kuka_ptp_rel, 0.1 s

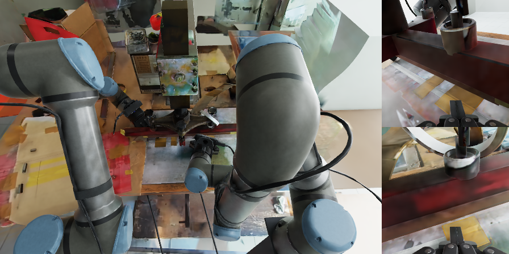R joints -10 -121 -146 -9 29 103, 419 -96 2, 86 -22 -47, -30 -95 -10, 0. L joints -81 -131 -97 -100 54 171, 453 127 2, -61 -68 -42, -68 72 -17, 1. Camera -116 -13 764, 63 -2 -78, -4 -100 -1

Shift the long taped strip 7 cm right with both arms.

R: PTP_REL {A1 -0.08, A2 0.02, A3 -0.26, A4 0.36, A5 -0.01, A6 -0.14}
R: GRIP(0.0)
L: PTP_REL {A1 -0.19, A2 0.01, A3 -0.01, A4 0.07, A5 -0.16, A6 -0.12}
L: GRIP(0.3)
